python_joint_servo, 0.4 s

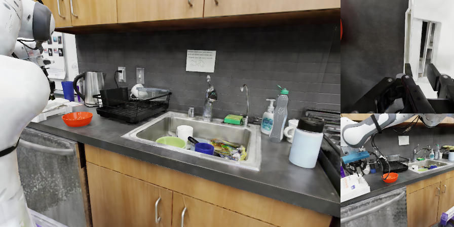R joints 37 45 16 -68 -28 112 58, 554 534 108, 21 -13 -97, -1 99 -13, 29. Camera -151 -413 320, 91 32 -27, 34 -94 3
arm.servo_j([0.654, 0.777, 0.288, -1.179, -0.497, 1.959, 1.016])
arm.gripper.move(0.029)

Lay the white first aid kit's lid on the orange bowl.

arm.servo_j([0.626, 0.809, 0.291, -1.215, -0.498, 2.044, 0.980])
